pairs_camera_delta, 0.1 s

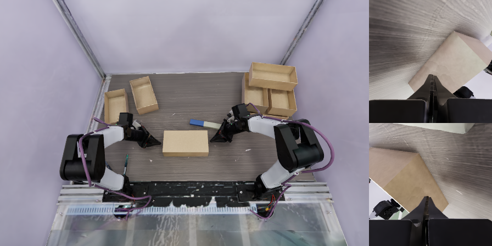R 144 84 887, -64 29 71, 66 67 33, 0. L -136 99 892, 66 17 74, 50 -82 -26, 0. Camera 856, -3 -49 -87

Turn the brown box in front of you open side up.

R: position x=+2 y=+13 z=+1 rotation rx=-1.5 ry=+0.9 rz=-1.1
